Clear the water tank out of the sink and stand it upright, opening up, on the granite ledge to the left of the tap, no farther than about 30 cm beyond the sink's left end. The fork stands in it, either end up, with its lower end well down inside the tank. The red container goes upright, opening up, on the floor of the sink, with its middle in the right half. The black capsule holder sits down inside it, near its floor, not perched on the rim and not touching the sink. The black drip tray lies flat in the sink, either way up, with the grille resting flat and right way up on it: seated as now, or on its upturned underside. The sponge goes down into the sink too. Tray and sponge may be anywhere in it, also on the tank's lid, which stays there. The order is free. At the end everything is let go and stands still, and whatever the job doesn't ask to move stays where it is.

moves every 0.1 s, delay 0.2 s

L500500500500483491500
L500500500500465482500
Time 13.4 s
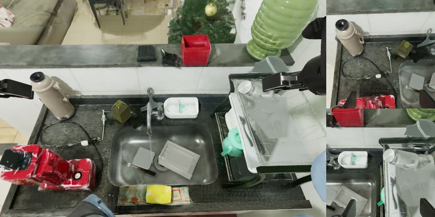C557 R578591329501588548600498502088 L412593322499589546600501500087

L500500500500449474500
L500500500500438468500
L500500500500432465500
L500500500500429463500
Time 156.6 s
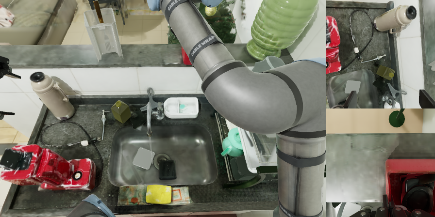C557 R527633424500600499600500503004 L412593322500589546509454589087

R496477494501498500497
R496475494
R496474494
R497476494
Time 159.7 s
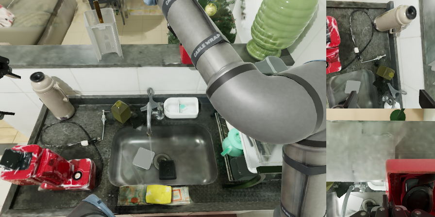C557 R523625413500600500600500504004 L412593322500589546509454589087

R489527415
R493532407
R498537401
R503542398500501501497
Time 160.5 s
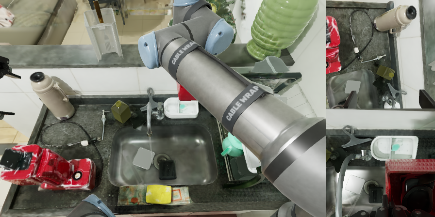C557 R520641371500600500600500504004 L412593322500589546509454589087

R520545416
R519540427
R517533440
R513525456
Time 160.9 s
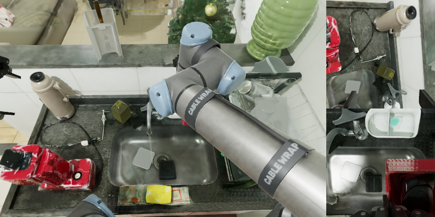C557 R525653350499600500600501503004 L412593322500589546509454589087

R509516471
R505509483
R502504491
R501501495
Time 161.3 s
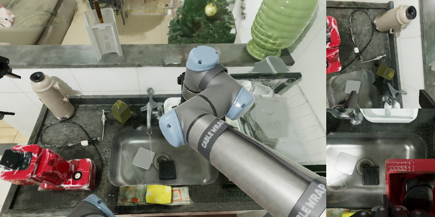C557 R528658340499600500600501503004 L412593322500589546509454589087

R500500497
hold
hold
hold
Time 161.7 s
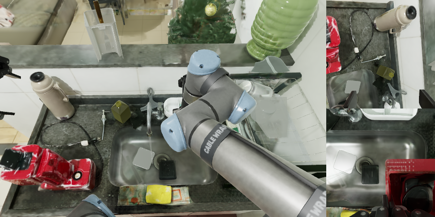C557 R528659339499600500600501503004 L412593322500589546509454589087

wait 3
R499504503
R496515507
R491533513
R488554519
R485577522
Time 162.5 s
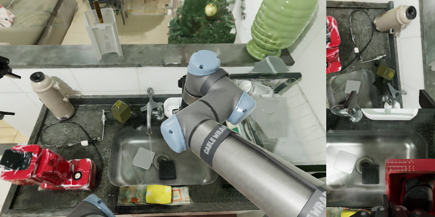C557 R528660340499600500600501504004 L412593322500589546509454589087

R485596523
R487612521
R491623516
R497628508500501499497
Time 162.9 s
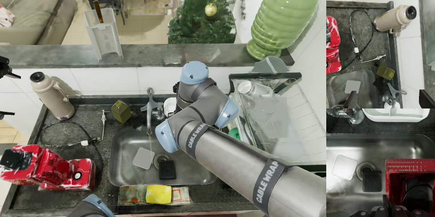C557 R524679345499600500600501504004 L412593322500589546509454589087

R503628500
R509622492
R513612486
R515598482
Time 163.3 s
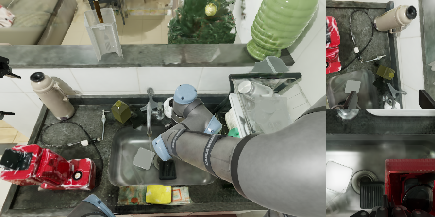C557 R522709348499600500600501503004 L412593322500589546509454589087

R515580482
R513558484
R510537489
R507522493
